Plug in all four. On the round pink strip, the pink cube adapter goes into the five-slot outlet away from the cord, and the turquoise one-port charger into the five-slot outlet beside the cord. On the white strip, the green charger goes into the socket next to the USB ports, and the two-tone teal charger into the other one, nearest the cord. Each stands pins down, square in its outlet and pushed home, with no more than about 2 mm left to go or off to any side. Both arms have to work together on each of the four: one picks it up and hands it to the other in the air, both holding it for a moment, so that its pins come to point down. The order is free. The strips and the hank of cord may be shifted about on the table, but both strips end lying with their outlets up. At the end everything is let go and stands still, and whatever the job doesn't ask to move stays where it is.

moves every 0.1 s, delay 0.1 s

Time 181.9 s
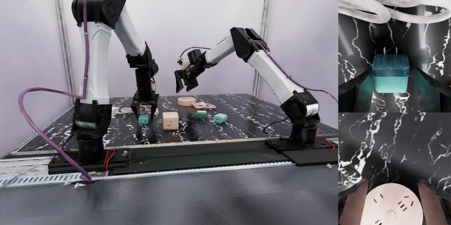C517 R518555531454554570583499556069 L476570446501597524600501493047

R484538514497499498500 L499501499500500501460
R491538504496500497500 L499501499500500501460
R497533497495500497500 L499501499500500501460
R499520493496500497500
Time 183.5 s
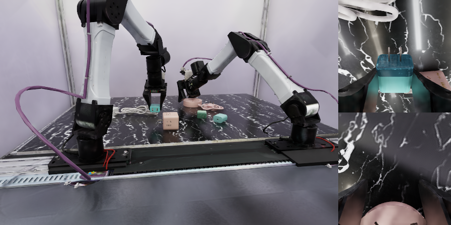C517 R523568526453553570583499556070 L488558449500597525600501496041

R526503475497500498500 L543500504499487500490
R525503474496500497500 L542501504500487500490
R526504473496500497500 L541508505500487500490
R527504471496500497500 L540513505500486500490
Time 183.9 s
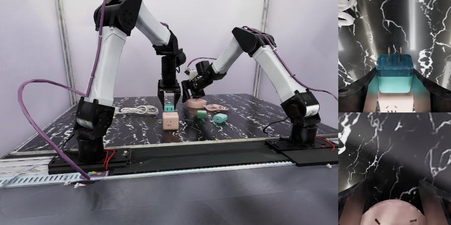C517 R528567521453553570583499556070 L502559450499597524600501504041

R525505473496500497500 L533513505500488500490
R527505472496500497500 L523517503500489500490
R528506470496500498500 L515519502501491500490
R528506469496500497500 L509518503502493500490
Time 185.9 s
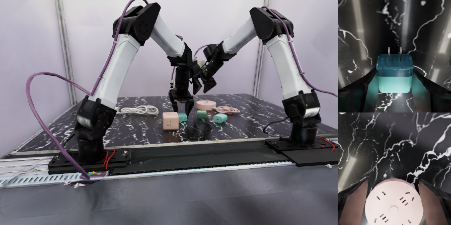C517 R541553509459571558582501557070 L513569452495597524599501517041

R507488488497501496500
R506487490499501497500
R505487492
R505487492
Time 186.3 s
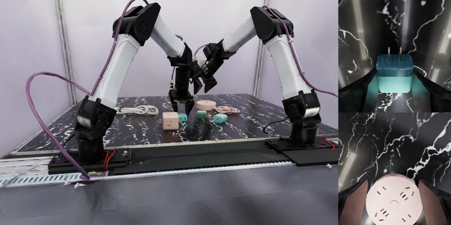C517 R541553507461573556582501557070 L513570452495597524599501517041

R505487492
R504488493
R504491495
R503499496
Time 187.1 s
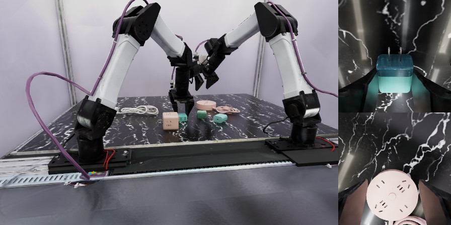C517 R543548506463573558583498556070 L513570452495597524599501517041

R500507499
R500505500
R499504500
R499504500
R499504500
R500493500499500500482 L500500500500500500525
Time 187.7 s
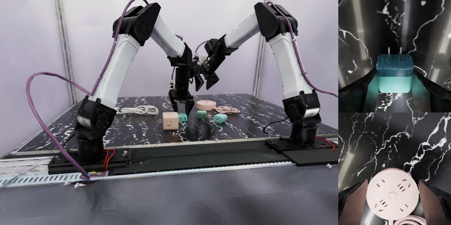C517 R543548506463573557583499556070 L513570452495597524599501517041

R500481500499500500482 L500500500500500500525
R500466500499500500487 L500500500500500500524
R498450502
R498449503
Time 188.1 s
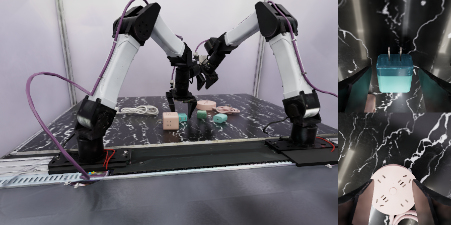C517 R544546505464575555583499556052 L513570452495597524599501517065

R499454500
R501460496
R501469496 L500488500
R501477497 L499477499
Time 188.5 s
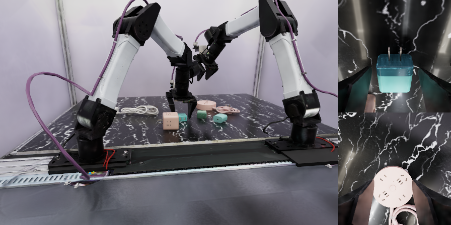C517 R543534506463574556583499556052 L513570452495597524599501517065

R501486498 L497462499501505500500
R500488499 L497448501502510498500
R499486501 L497448503503511497500
R498485502503500502500 L496441500505516496500
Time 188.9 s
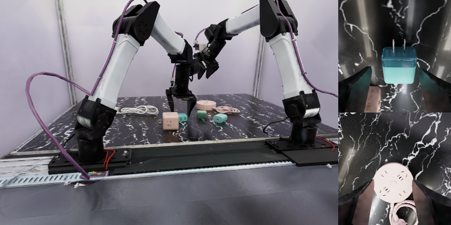C517 R544533505464576554583499556052 L512565451493597522599504513065

R498485503503500502500 L497437497505521495500
R499488502503500501500 L510441494505526495500
R499490501 L525445495505528495500
R500494500 L539459496506528495500
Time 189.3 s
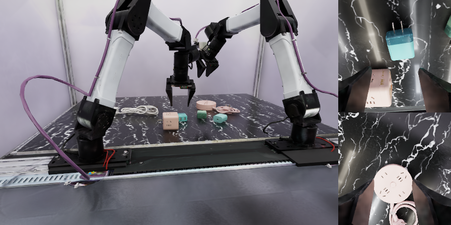C517 R543531506463575556583499556052 L512553450499597526600502495065

R500495499 L548473493505528495500
R500495499 L542486492503523497500
R500496499 L541497495501522498500
R500497500 L542501499502521498500
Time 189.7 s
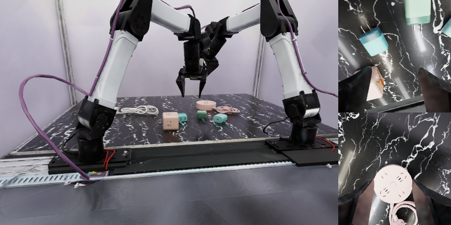C517 R543530506463574556583499556052 L525545449509595530596500471065

L539499500502519497500
R500503500 L544499499504521496500
R500503500 L546499498505521496500
R500503500 L544498501505520495500
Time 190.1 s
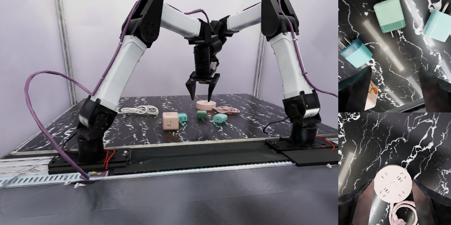C517 R543529506463574557583499556052 L535549448513595529589501455065

R500503500 L542500501505519495500
R500503500 L538500502505517494500
R500503500 L534499504505515494500
R500503500 L532497504505513493500
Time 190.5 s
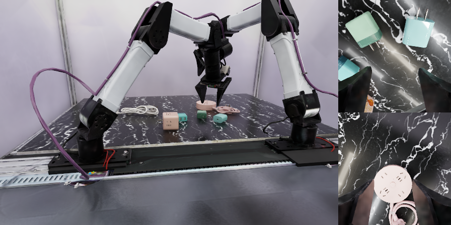C517 R543529506463574557583498556052 L544552447517594528581503441065

R499503500 L527494504504510493500
R499503500 L522495504504508493500
R499503500 L520495505504506493500
R499502500 L519496505504506493500
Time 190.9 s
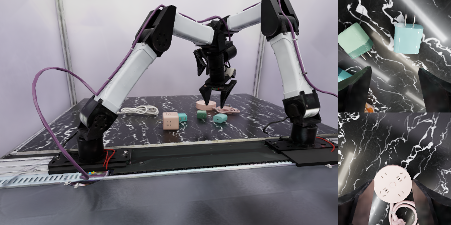C517 R544529506463574557583498556052 L549554447520594528576503435065

R499502500 L519500503503505494500
R499503500 L517503501502505495500
R499502500 L516506500501505496500
R500502500 L514505500501505496500
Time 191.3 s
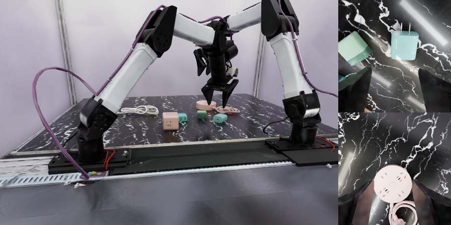C517 R543529506463574557583498556052 L551554448523593530574503433065

R500502500 L512502500501504496500
R500502500 L511499500501504496500
L511497500501503496500
L511497500501503496500
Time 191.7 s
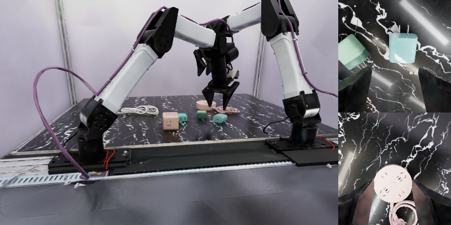C517 R543529506463574557583498556052 L552556448523593530573503432065

L510497500501503496500
L509497501501502496500
L506498501500502497500
L503499501
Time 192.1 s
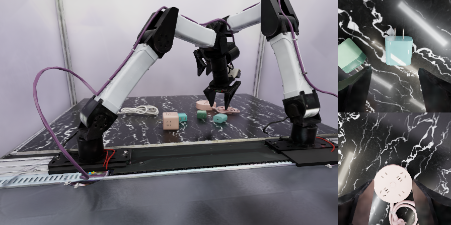C517 R543529506463574557583498556052 L554556448526592530572502431065

hold
hold
hold
hold
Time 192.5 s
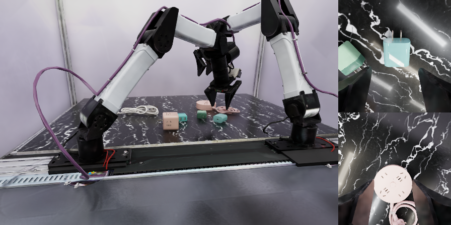C517 R543529506463574557583498556052 L555556448528591529571501430065

L503506502
L508514503
L511521504
L512522505
L512516505
L512505504502500497500
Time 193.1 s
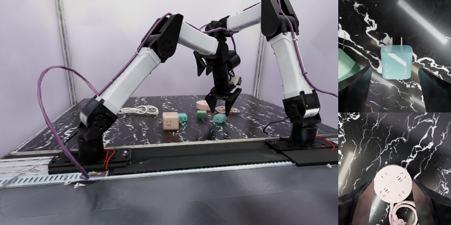C517 R543529506463574557583498556052 L555564448525593527571501430065

L511502504503500497500
L510503503502500497500
L508505502
L506507501
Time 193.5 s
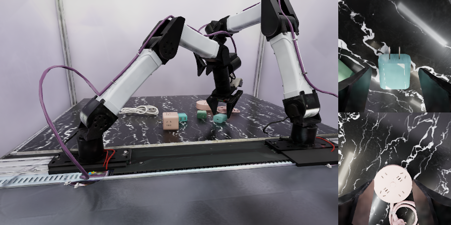C517 R543529506463574557583498556052 L557566449527592529571501430065

L504509501
L504510500
L503510500
L502508499
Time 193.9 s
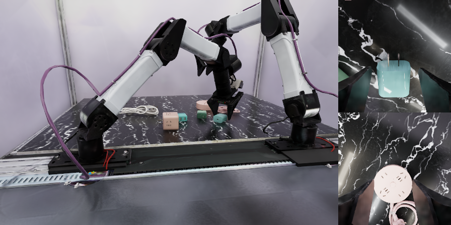C517 R543529506463574557583498556052 L559568450528591529571501430065

L501506499
L501504498
L500504498
L500504498
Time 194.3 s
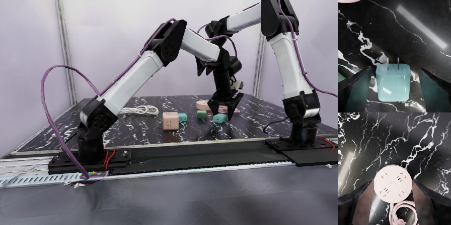C517 R543529506463574557583498556052 L559569451528591530571501430065

L500504498
L500503498
L500502498
L500501498
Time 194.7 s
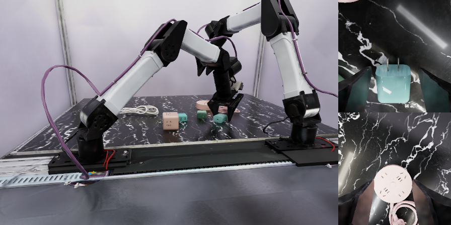C517 R543529506463574557583498556052 L559569450528591529571501430065

hold
hold
hold
hold
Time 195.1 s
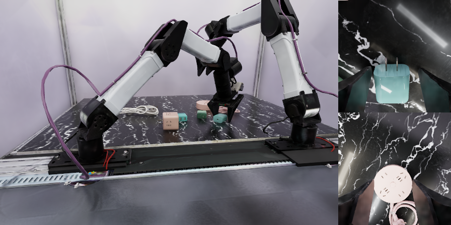C517 R543529506463574557583498556052 L559570450528592529571501429065

hold
R508495495501498498500 L500499500500499500460
R517489489502496496500 L500499501500499500460
R527480482504494492500 L500499501500499500460
R534467477506492490500 L500499501500499500460
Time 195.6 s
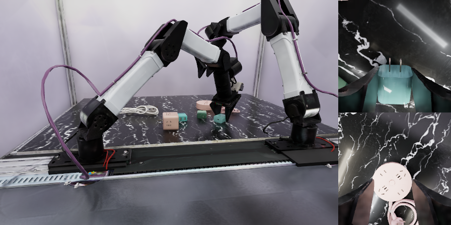C517 R544532504464576555581497558052 L559570450528592529571501429042

R537457476508491490500 L500499500500499500460
R541457475508491489500 L500499500500499500460
R542465472506491487500
R543472470504491486500
